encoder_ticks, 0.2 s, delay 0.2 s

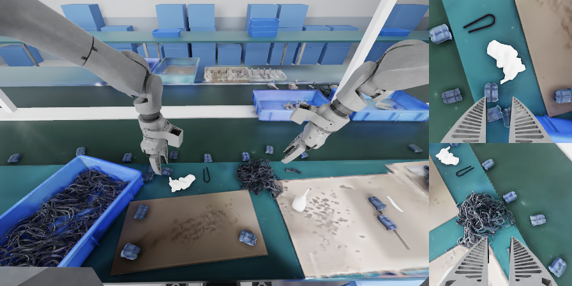R joints 52 -68 -140 -108 59 -39 36, 359 -262 112, 15 31 -94, 90 -44 0, 44. L joints -50 33 148 -104 -45 30 -43, 346 230 66, 1 7 -100, -97 23 0, 48. Base. Camera -108 23 596, 75 -1 -67, -1 -100 0
2644,1274,453,815,2717,1606,2458,44,1479,2420,3727,859,1540,2386,1561,48,0,0,2048

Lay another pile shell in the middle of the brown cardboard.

2644,1274,453,815,2717,1606,2458,46,1492,2428,3715,891,1563,2352,1537,49,0,0,2048
